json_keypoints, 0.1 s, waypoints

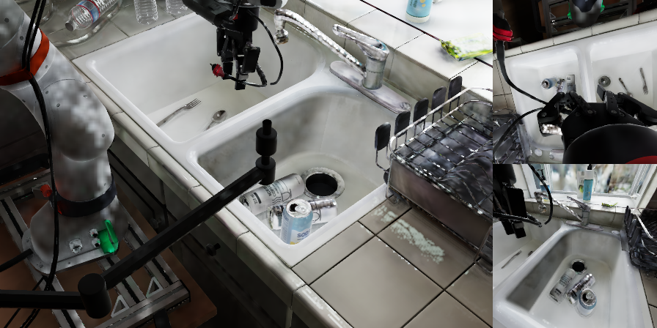R 352 -21 119, -23 -15 -96, 10 98 -18, 55. Camera -201 -838 832, 42 58 -70, 81 -58 0
{"arm": {"points": [380.6, -2.9, 233.8, 348.7, -57.9, 125.3, 356.2, 15.6, 111.8]}}

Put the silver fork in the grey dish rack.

{"arm": {"points": [374.5, 89.9, 158.9, 355.6, 50.3, 44.4, 359.5, 99.9, 37.6]}}
